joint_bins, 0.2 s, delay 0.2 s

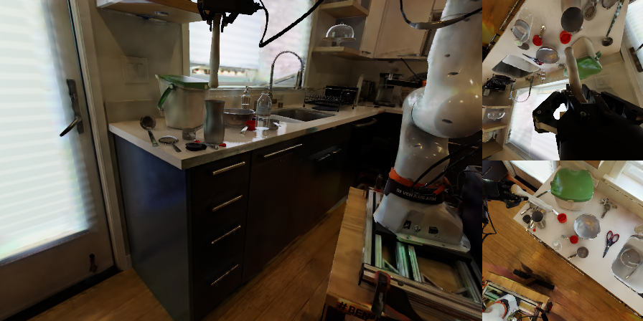R joints 11 -2 1 -99 -52 117 78, 669 -11 407, 51 -60 -62, 76 65 0, 32. Camera 139 747 270, 44 -83 -35, -87 -49 6

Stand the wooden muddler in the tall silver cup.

125 138 125 149 155 112 109 0
